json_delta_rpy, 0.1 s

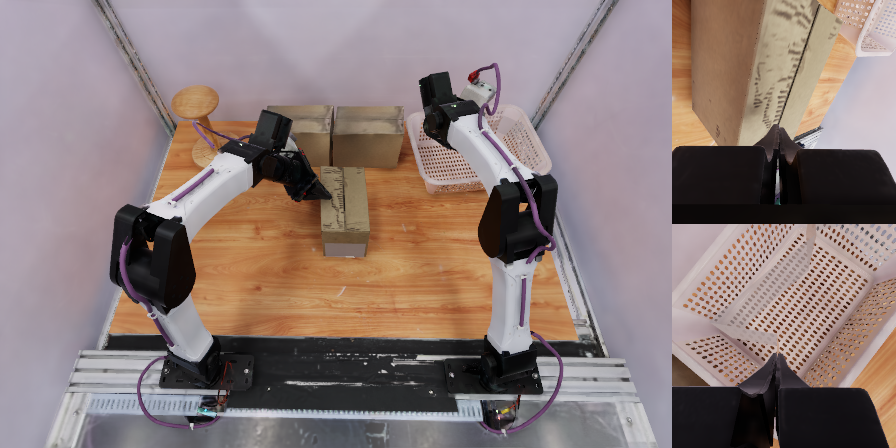R 545 -268 173, 59 -55 -59, -70 -71 -4, 1. L 369 57 175, 32 -58 -75, 29 -69 66, 0. Camera -117 14 859, 51 2 -86, 2 -100 -2

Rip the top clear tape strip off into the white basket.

{"right": {"position": {"x": 1.3, "y": -0.5, "z": -11.8}, "rotation": {"roll": 0.4, "pitch": 0.8, "yaw": 0.0}, "grip": 0.00}, "left": {"position": {"x": 0.1, "y": 0.9, "z": 0.7}}}
